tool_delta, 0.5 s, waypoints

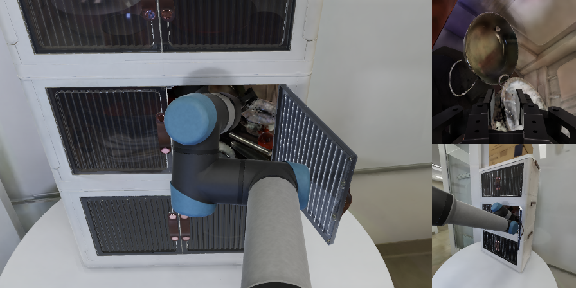R 42 595 762, 30 55 78, 80 -59 11, 24. Camera 947, 0 67 74, 100 1 0

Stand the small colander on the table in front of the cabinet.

R497497503500500500476
